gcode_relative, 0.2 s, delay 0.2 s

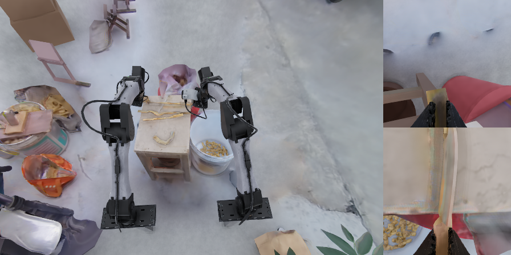R 531 -67 16, 27 35 -90, 96 -8 25, 11. L 568 243 19, 35 28 -89, 93 -16 32, 11. Camera -126 -10 874, 51 -3 -86, -6 -100 0

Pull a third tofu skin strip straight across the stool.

T1 G91 G1 X-0.5 Y3.8 Z0.1 A0.4 B0.0 C0.4 S23.6
T2 G91 G1 X-0.4 Y-3.5 Z0.0 A-0.2 B0.1 C-0.4 S23.4
